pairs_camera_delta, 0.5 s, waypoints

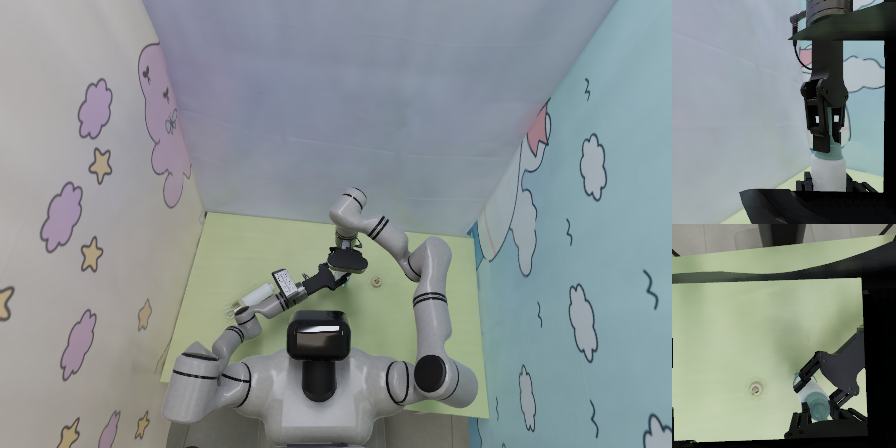R 22 112 1195, -2 47 88, -99 -14 5, 29. L 21 139 1245, 86 -44 26, 51 77 -39, 42. Camera 1316, 2 -47 -88

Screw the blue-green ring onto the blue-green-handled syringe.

R: position x=+0 y=+0 z=+0 rotation rx=-0.4 ry=+1.7 rz=+3.4 grip=-29 | L: position x=+0 y=+0 z=+0 rotation rx=-0.3 ry=+0.0 rz=+0.4 grip=-42
